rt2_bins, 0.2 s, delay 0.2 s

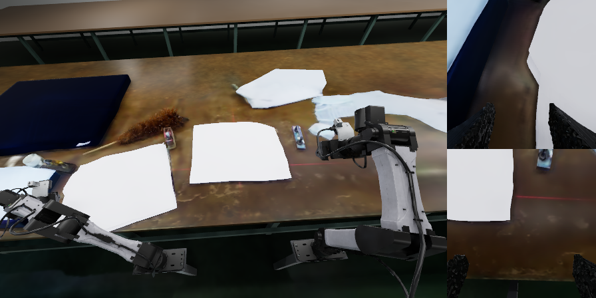R 280 -368 316, 47 2 -88, 1 -100 -2, 94. L 291 897 68, 56 37 -74, 27 -93 -26, 51. Camera -97 47 857, 62 -1 -78, -6 -100 -3

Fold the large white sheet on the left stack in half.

0 128 128 128 128 128 128 0 128 128 128 127 129 128 120
